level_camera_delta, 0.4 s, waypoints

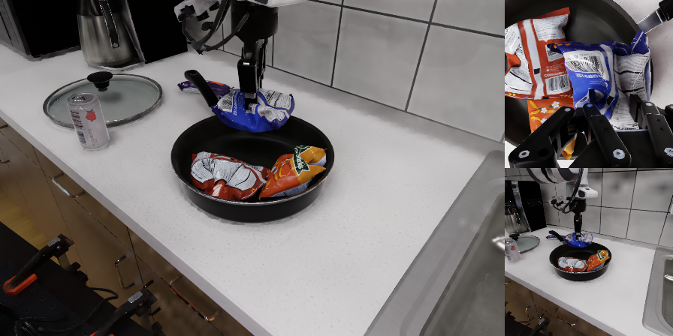R 1 301 604, -2 100 -2, 18 2 98, 38. Camera 423, 0 60 80, 100 0 0

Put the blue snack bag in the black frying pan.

R499506493502498499499
